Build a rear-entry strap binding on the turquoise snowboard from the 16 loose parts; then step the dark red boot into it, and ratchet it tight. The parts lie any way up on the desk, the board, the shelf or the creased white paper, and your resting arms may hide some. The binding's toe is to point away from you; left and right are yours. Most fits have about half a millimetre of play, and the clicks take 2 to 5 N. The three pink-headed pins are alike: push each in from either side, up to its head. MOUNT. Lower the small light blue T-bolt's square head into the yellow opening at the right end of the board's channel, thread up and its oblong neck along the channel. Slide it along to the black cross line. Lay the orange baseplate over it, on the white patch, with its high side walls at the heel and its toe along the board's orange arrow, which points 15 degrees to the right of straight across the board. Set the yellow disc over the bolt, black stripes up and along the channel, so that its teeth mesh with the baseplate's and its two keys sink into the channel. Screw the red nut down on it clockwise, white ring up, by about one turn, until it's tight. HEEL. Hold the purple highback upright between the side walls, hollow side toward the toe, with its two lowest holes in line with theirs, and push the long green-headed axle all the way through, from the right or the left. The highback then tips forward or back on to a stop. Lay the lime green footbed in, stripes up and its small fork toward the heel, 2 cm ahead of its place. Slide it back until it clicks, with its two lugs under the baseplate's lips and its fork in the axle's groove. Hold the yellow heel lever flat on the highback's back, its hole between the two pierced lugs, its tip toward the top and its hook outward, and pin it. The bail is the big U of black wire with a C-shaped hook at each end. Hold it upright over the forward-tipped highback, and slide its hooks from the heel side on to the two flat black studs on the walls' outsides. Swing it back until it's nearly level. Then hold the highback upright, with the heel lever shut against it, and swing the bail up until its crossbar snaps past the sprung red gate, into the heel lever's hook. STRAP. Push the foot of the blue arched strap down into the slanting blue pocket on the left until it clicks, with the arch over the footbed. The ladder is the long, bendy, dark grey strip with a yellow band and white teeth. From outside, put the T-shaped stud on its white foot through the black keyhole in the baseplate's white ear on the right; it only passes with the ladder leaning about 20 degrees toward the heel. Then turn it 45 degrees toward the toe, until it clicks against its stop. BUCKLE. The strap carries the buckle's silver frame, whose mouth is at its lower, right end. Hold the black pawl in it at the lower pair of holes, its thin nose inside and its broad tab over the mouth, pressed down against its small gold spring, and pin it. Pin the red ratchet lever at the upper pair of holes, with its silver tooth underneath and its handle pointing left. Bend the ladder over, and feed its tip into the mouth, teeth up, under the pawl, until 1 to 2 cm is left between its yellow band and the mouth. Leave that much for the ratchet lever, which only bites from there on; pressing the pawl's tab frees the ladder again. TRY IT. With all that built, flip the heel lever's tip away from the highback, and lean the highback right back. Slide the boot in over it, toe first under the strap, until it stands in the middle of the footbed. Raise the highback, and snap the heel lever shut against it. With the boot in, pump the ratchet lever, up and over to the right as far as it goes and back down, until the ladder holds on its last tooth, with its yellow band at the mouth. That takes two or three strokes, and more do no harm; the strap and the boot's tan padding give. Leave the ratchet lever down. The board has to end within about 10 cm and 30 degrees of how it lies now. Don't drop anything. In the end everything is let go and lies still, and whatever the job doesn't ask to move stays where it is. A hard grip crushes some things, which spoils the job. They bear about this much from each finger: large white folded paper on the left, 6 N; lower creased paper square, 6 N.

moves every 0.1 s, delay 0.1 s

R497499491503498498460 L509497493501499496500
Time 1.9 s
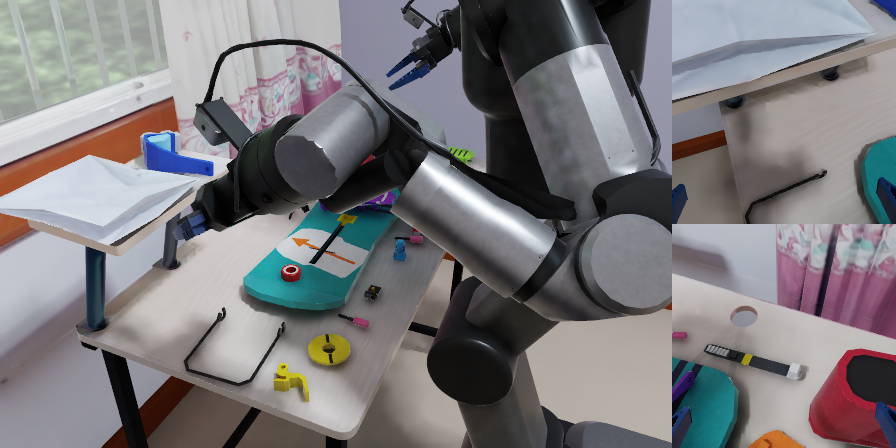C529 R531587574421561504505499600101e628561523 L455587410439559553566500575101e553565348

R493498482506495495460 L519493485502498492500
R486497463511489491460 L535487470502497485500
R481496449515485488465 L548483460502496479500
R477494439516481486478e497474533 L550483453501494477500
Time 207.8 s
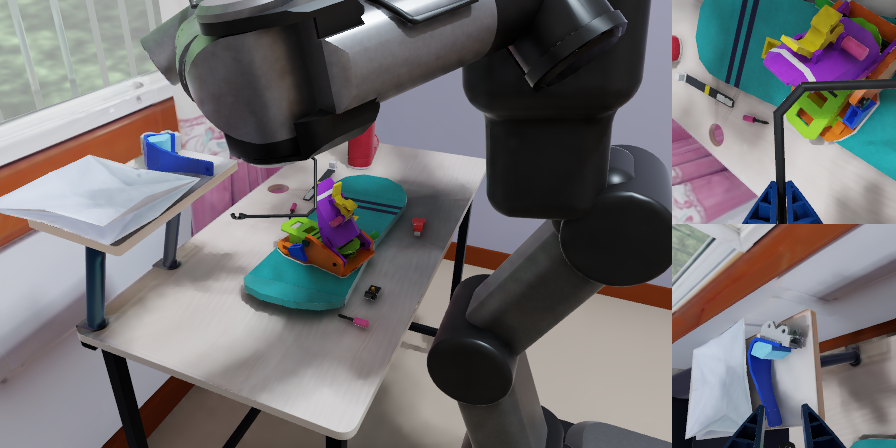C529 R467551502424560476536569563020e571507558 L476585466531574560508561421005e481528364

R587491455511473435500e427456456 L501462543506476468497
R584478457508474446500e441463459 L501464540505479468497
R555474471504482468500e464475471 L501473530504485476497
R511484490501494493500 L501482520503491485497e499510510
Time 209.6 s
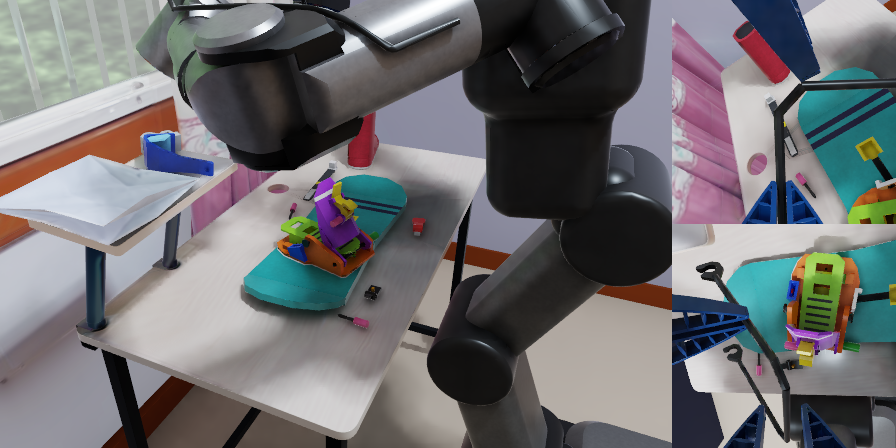C529 R491556489488596474552528581020e549497547 L477566486537549579568544441005e479533372

R501513496
R500506498500500499481
R500503499500500499481
R500501500500501500494
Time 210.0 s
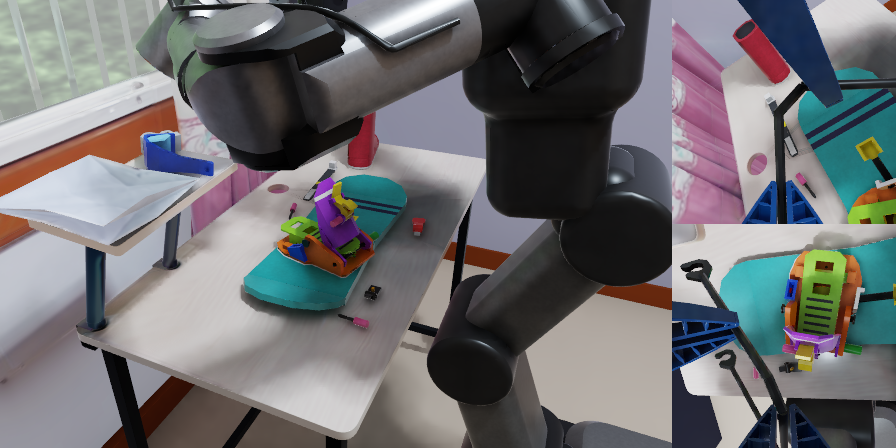C529 R491562488489596474552528581007e548499546 L477566486537549579568544441005e479533372

hold
hold
hold
hold
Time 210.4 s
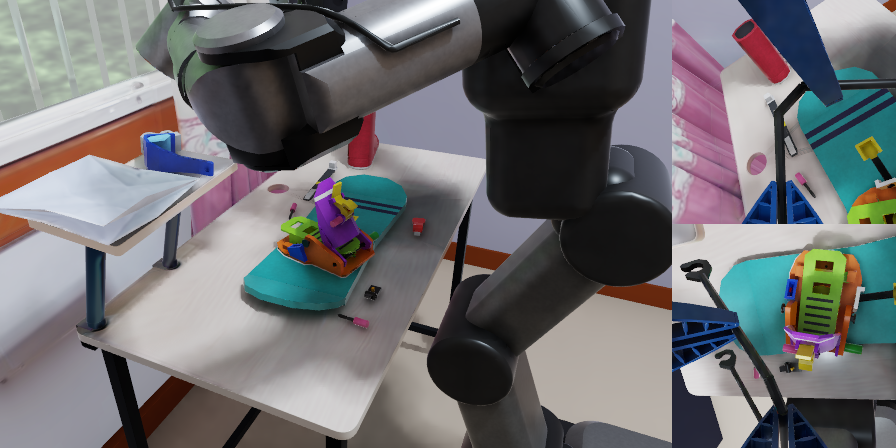C529 R491562487489596474553528580004e547499546 L477567486537549579567544441005e479533372

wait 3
L500500500500500500514
L500500500500500500514
L500500500500500500510
hold
hold
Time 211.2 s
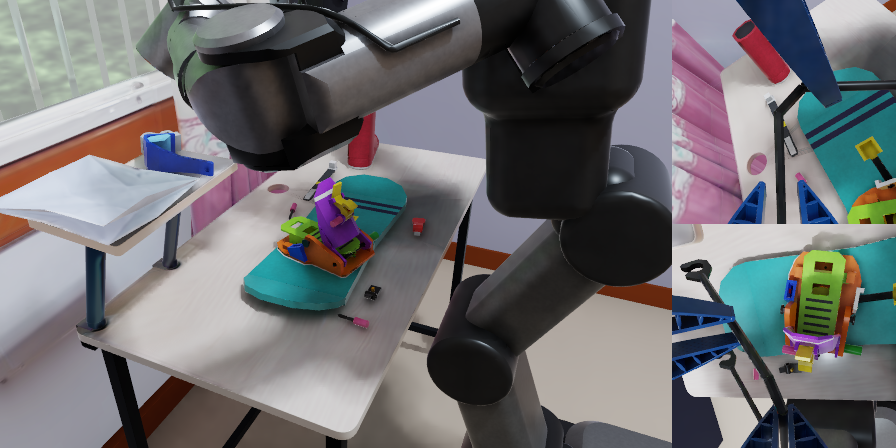C529 R491562488488596474553528580004e548499547 L477567486537549579568544441017e479533372

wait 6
R502502499498506497497 L498498496
R504504498495513495497 L496495492
R506509497491525490497 L492492484
R510513495488534484497 L490489478
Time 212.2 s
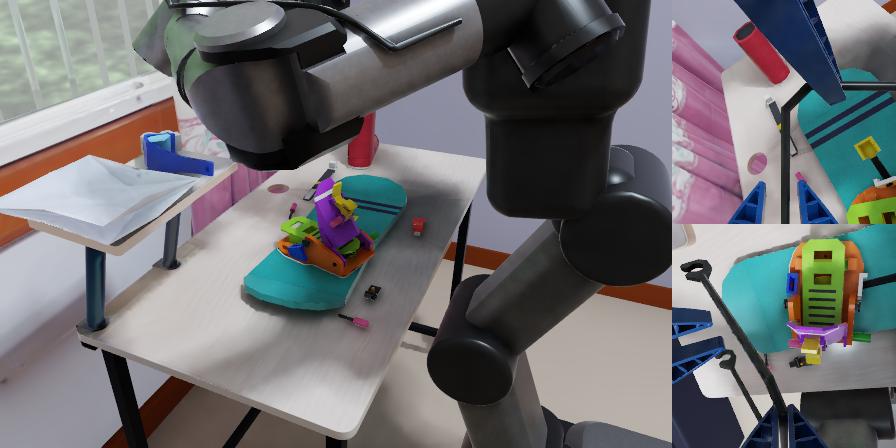C529 R492563487490595470566529569004e549500548 L476565484538549579567544440017e480532370

R512516495486537481497 L494499471502498501500
R512516495486538479497e512520511 L499509468504496502500
R513517495487538476497e511521509 L509528462504494503500
R513516492487537475497 L515539459506493504500
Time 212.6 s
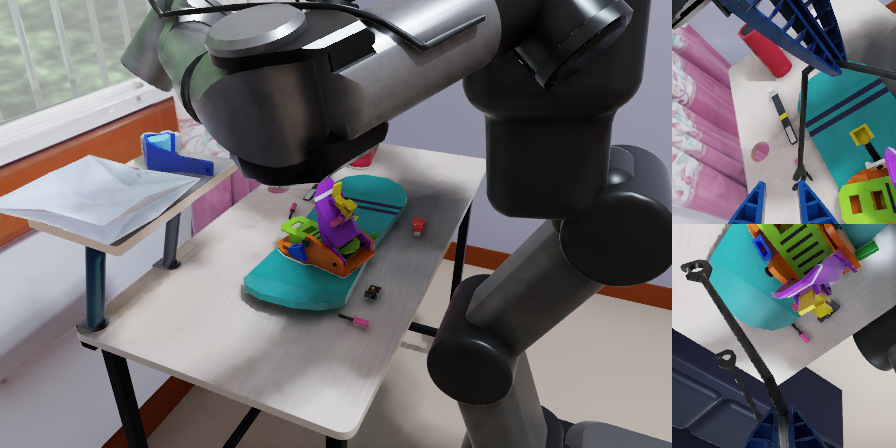C529 R497569484496589455598513516004e553506551 L475565473533546582568549445017e486532359

R512516494488536474497 L520548456506493503500e550522454
R512516495489536472497 L520549457506492504500e556525461
R511517496491532472497 L520548457507491504500
R510518497492529474497e508519504 L522548457507491503500
